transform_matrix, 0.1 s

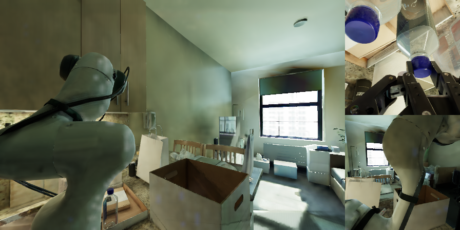R 259 614 180, 44 28 -85, -54 84 0, 29. Camera -105 -336 541, 80 59 1, 59 -80 -1
matrix: -0.715 -0.541 0.443 0.259 -0.461 0.841 0.284 0.614 -0.526 -0.001 -0.850 0.180; gripper: 0.029

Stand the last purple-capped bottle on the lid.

matrix: -0.715 -0.541 0.443 0.259 -0.461 0.841 0.284 0.615 -0.526 -0.001 -0.850 0.180; gripper: 0.005
